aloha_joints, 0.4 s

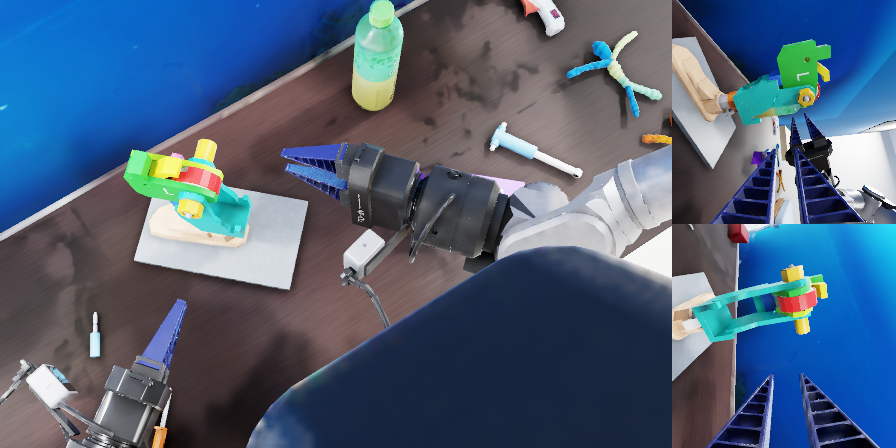R joints -39 -67 84 -112 85 42 -31, 407 -99 183, 73 67 -13, 21 -3 98, 29. L joints 17 28 -9 -109 120 39 113, 327 94 171, 67 -74 -7, -7 -15 99, 20. Camera 136 6 878, 25 -15 -96, -52 -85 0
[0.293, 0.483, -0.154, -1.895, 2.102, 0.689, 1.966, 0.19, -0.679, -1.162, 1.471, -1.949, 1.487, 0.739, -0.538, 0.28]

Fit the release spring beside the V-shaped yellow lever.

[0.345, 0.509, -0.225, -1.956, 1.989, 0.654, 1.997, 0.20, -0.591, -1.263, 1.468, -2.125, 1.273, 0.791, -0.653, 0.28]
